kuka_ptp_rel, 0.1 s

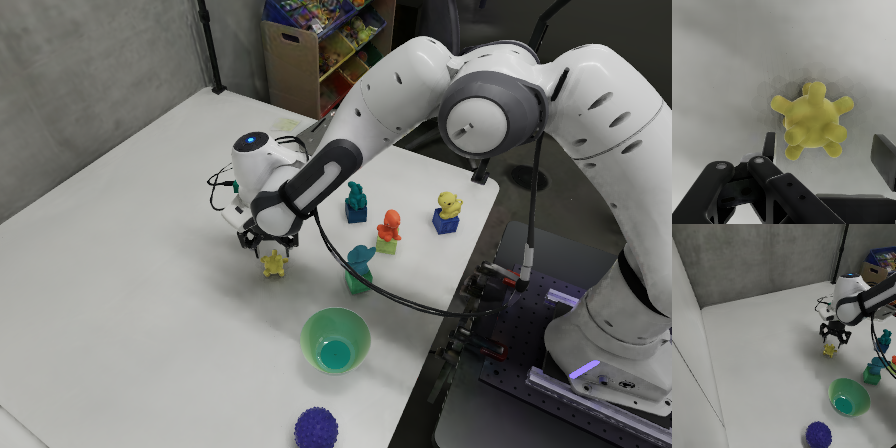R joints -4 55 9 -87 -11 140 -108, 690 50 79, -2 0 -100, -87 -49 2, 72. Camera 257 523 892, 32 -58 -75, -88 -47 0

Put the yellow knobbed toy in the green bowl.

PTP_REL {A1 0.06, A2 0.48, A3 -0.06, A4 0.32, A5 -0.02, A6 0.17, A7 0.00}
GRIP(71.7)
